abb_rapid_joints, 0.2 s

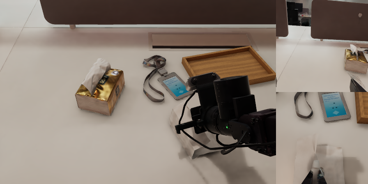R joints 13 87 44 2 -3 -1, 396 -208 74, 70 20 -68, 27 -96 -1, 7. L joints 0 1 1 7 8 -2, 250 279 177, 99 -15 5, -15 -99 5, 88. Camera -41 -30 614, 70 -5 -71, -7 -100 0
T_ROB_R: MoveAbsJ [12.8,86.7,43.9,1.7,-3.0,-1.4], vmax, fine, tool0;
T_ROB_R: g_MoveTo 7.4;
T_ROB_L: MoveAbsJ [-0.3,1.4,0.8,6.7,8.4,-2.4], vmax, fine, tool0;
T_ROB_L: g_MoveTo 87.8;

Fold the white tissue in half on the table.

T_ROB_R: MoveAbsJ [8.8,90.0,41.9,6.8,-6.1,-4.8], vmax, fine, tool0;
T_ROB_R: g_MoveTo 0.0;
